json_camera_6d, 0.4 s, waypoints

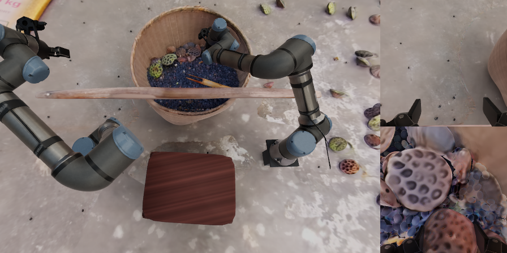R 116 -502 1374, -15 19 97, 72 -65 24, 70. L -576 -309 863, -1 -14 99, 100 -4 0, 88. Camera 1324, 0 -34 -94
{"right": {"position": [0.116, -0.502, 1.374], "rotation": [-0.678, -0.734, 0.036, 0.719, -0.653, 0.237], "gripper": 0.070}, "left": {"position": [-0.576, -0.309, 0.863], "rotation": [-0.040, -0.989, -0.145, 0.999, -0.040, 0.001], "gripper": 0.088}}

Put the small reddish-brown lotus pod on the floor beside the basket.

{"right": {"position": [0.118, -0.507, 1.332], "rotation": [-0.678, -0.734, 0.037, 0.720, -0.653, 0.236], "gripper": 0.030}, "left": {"position": [-0.576, -0.309, 0.863], "rotation": [-0.040, -0.989, -0.145, 0.999, -0.040, 0.001], "gripper": 0.088}}
